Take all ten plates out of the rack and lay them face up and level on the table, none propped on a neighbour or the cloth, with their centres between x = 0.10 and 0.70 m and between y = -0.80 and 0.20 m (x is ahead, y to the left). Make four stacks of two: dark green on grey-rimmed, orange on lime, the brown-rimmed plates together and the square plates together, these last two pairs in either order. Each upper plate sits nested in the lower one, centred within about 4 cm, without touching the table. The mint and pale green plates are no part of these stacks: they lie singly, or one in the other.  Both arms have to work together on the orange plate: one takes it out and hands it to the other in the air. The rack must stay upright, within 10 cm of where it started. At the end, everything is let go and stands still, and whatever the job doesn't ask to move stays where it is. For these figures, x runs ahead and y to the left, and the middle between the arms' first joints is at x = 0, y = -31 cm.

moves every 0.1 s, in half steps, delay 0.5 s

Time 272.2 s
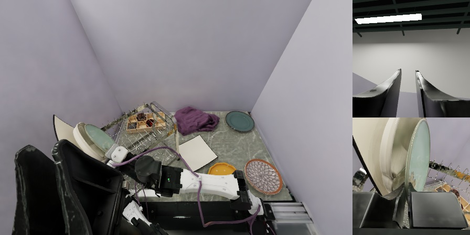C548 R435617307411486544546479586007 L471526262487402514598488514028

R504496499
R504496499
R504496499
R503496500
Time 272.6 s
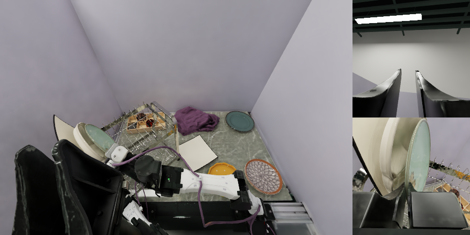C548 R435617307411487544546479586007 L471526262487402514598488514028

R503496500
R503496500
R503496500
R503496500
R503496500
R503496500
R503496500
R503496500
R503496500
R503496500
R503496500
R508454491502494517494
R513412481505488533494
R519378476507484544494
R526346469510478557494
R531332468514478562494
R533320468521478564494
R541314467527478564494
R548308466533478562494
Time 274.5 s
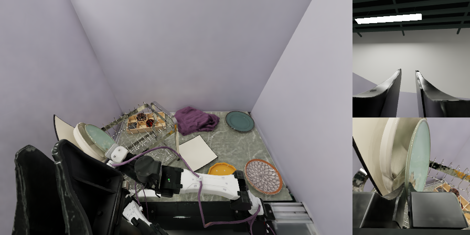C548 R435617307411487544546479586007 L471526262487402514598488514028

R549314465531478557495
R551324464529476554495
R548346464525478550495
R542366466521478543495
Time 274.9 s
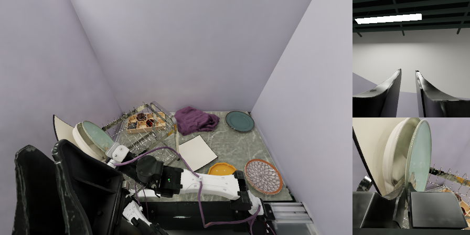C548 R435610306412477542547481586006 L471526262487402514598488514028

R539380466519478540495
R536388468516478537495
R536388468516478537495
R536388468516480537495
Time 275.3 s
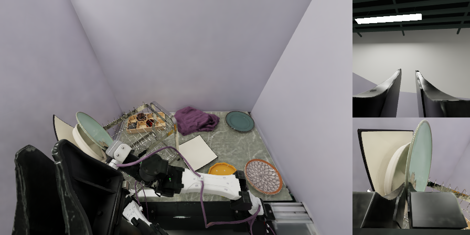C548 R437601305414466539547479586006 L471526262487402514598488514028

R538392470515480535495
R534402473513484534495
R526424475511486528495
R513452481509490519495
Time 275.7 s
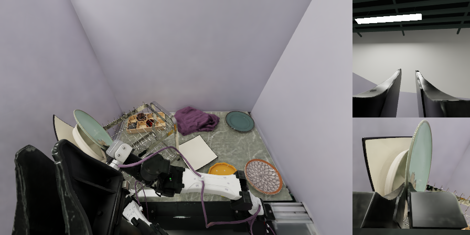C548 R437600305414465537546478586006 L471526262486402514598488514028

R497486487505492509495
R485516495
R479532500499498493495
R479536503498500491495
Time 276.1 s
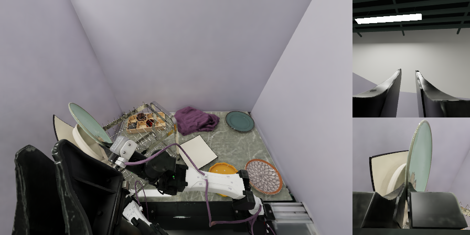C548 R441588303417453531544480587006 L471526262486402514598488514028

R480536504498502491495
R480534504498502491495
R481534506498502491495
R481534506498502491495
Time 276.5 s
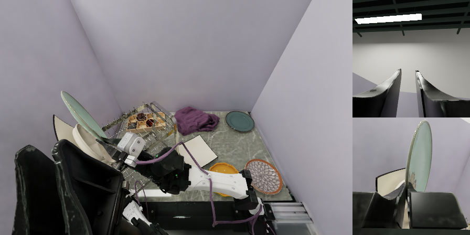C548 R444581301420446526542481588006 L471526262486402514598488514028

R481532506498502491495
R483530504498502491495
R486524505498502494495
R490520504
R493514504
R497506503
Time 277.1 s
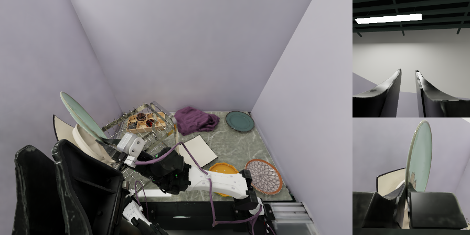C548 R443582301420446526542480589006 L471526262486402514598488514028

hold
R503494500
R506490500
R507490499
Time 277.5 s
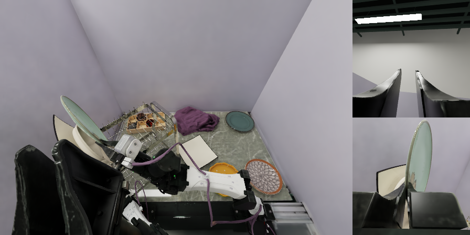C548 R441586301418449527542480588006 L471526262486402514598488514028

R507490499
R515488508500506497495
R524486519501514492495
R547484541501530480495
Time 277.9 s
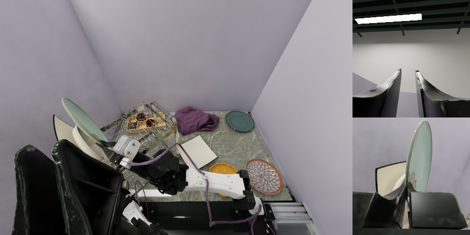C548 R441587301418450528543480588006 L471526262486402514598488514028

R570478559503546470495
R606466582505562464495
R644444598507572459495
R674430608509578458495
R691426612510580460495
R687444605509574458495 L497506508496494498500
R673472596505570454495 L493512517492490497500
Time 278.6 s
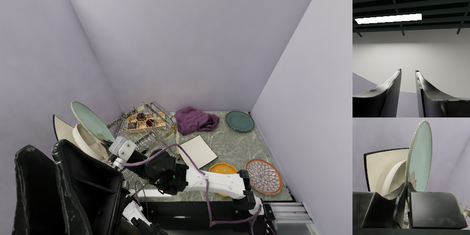C548 R441595308416465541551471581006 L471526262486402514598488514028

R656500584498562452495 L483528536479478491500
R644520577492558451495 L478542551470466489500
R641538571488554452495 L469564574456452486500
R646542567485554455495 L467582587446442484500
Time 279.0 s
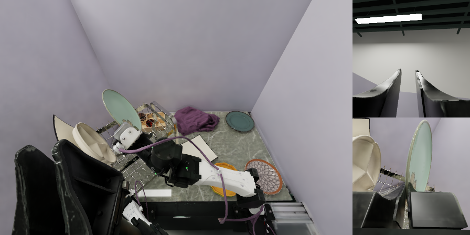C548 R461590324430479568569456558006 L471526262486402514598488515028

R653548560481554460495 L464594592439438484500
R658554556480554465495 L461600595433436484500
R659568552477554467495 L455604595429438482500
R657580549475554469495 L454606593426440482500
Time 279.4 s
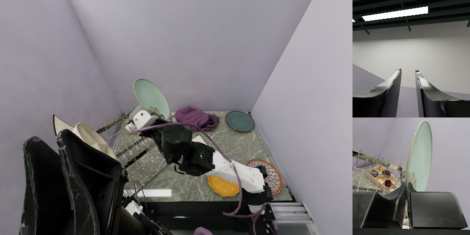C548 R478593337450494586572441538006 L466529269478405521594484529028

R659592545472556468495 L453610589423442482500
R659598542471556470495 L457612585423446482500
R665606537472558468495 L465610581422448486500
R674610532472560468495 L469608580420450487500
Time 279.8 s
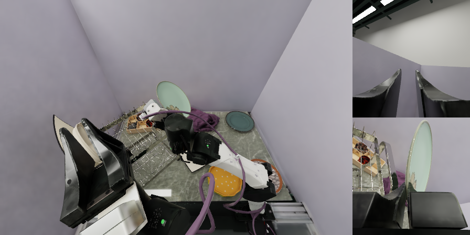C548 R496601348472509596568432526006 L458542284458417536577488563028

R681612525474562467495 L469608577421456489500
R683606521477564467495 L469606574421460489500
R683602515478564466495 L469596562435472493500
R681600510480564465495 L464588550447484493500
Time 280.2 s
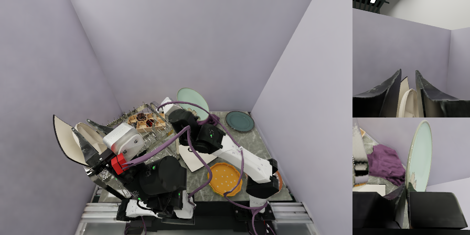C548 R514616359496524597565427521006 L445558297433441544551505586028

R676600504483562462495 L471566533463496500500
R670604500482560458495 L478544524474502504500
R662610497482556455495 L497514518482506510500
R656614497481554450495 L516492521482506516500
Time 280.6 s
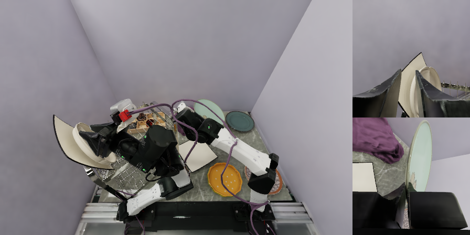C548 R535638367524539589562423517006 L436574306415463538528531591028

R649622495481550448495 L523482520485504519500
R642626493481546445495 L523482517486502517500
R634622489484540448495 L520484514488500516500
R627612487488534450495 L520484514489500515500
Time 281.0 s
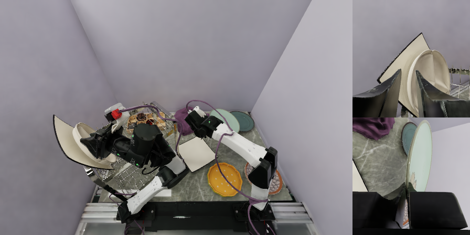C548 R557656371549547573560421510006 L427586307412474539528537589028

R609592485492524454495 L518486511491500511500
R593576482493518456495 L511490506494500508500
R571548484497510460495 L504494502
R553528485497504463495 L503496500
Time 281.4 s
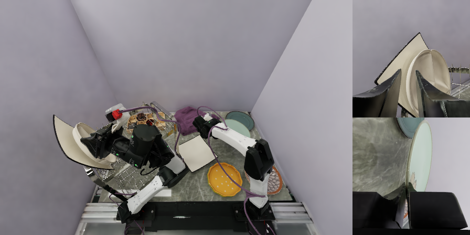C548 R576680373570548553553415508006 L428585308413473541529540587028

R541500483495500464495
R535482480493500461495
R534472478490500461495
R536470474487500461495
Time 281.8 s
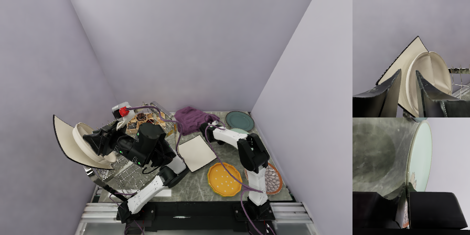C548 R589699373578546542550413504006 L430584310414470542527545585028

R536470471486502459495
R536472468483502459495
R535470470484502461495
R532472472487502466495
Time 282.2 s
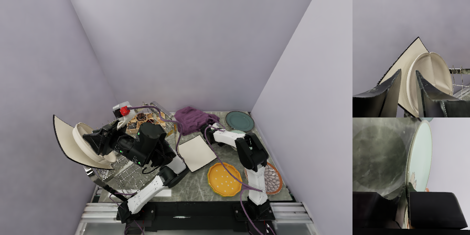C548 R589703374577546544551414500006 L430584310415470543526545585028

R526470478491500471495
R519472486493500477495
R513476491496500483495
R507482496498500489495
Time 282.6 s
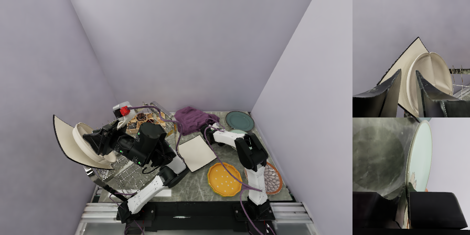C548 R590703373579542544547412501006 L430583310415470543526546585028

R503488500
R498494501
R498498504
R497500503
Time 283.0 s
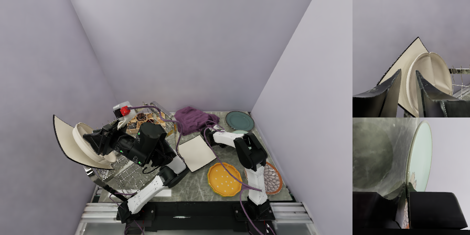C548 R593701371583536542537407505006 L430584310415470543527545585028

R498502504
R497502503
R497500503
R497502503
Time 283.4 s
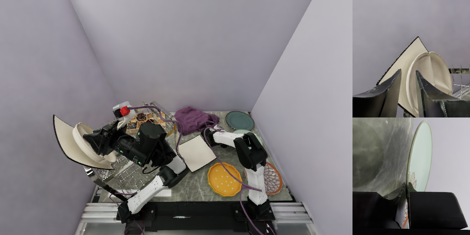C548 R594699370585533541534406506006 L430584310414470542527545585028

R497502503
R498502504
R498502504
R497502503
R497500503
R498512507504500507495 L494508500501498502500
R498524510506502510495 L487518498503496503500
R496544517507502515495 L480528496504494505500
R496562520509502519495 L475530495507492508500
R498578515506502519495 L469524495507494508500
R498588513503502519495 L469520498505496506500
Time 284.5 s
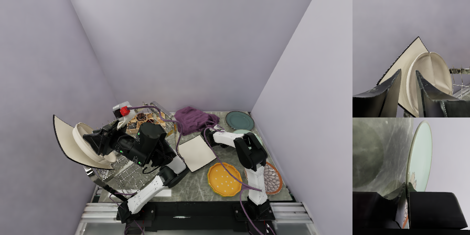C548 R594700371585533542534406505006 L430584310414470542526545585028

R497584503499500514495 L466516500
R496578498496500511495 L466516503
R498568494495500510495 L467518505498506501500
R499560493497500508495 L471516509498508501500
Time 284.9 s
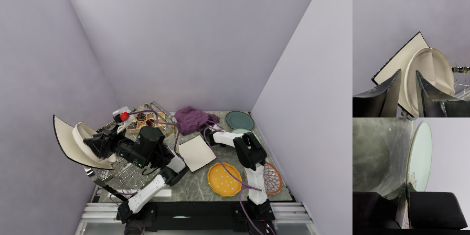C548 R593703374584534543538408498006 L427590309413468537521543588028

R498552491495500510495 L484510512496508501500
R498546489496500511495 L492506512497508500500
R497544487493500514495 L499502511497508500495
R495544486493500514495 L497506508499506498495
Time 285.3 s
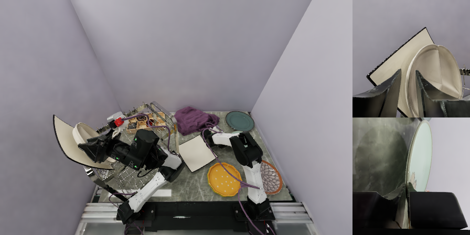C548 R593712375583536543541409497006 L421593307412465533517541589028

R495542486493500514514 L497508505500506497483
R497544484493500514511 L495510504502506496486
R497540484492500512509 L494508502502504496481
R497538484492500512500 L494506500500502497490
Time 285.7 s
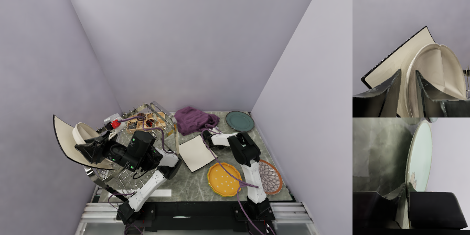C548 R593715375582537543542409497006 L420593307413464535518543589026

R484532485492500512500 L496504498502500499494
R473528484492500512500 L499504498503500497494
R456514486494502511500 L499504498503500497494
R440504486495502512500
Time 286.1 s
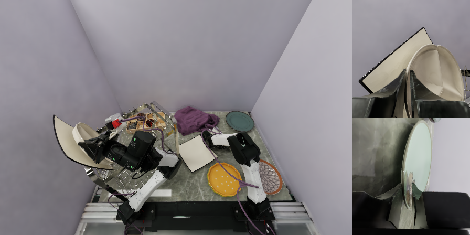C548 R593716375582538543543410497017 L420594309414465537520544588006

R433486487494500511500
R438470480494500508500
R444448475488492508511
R444432472482484507511
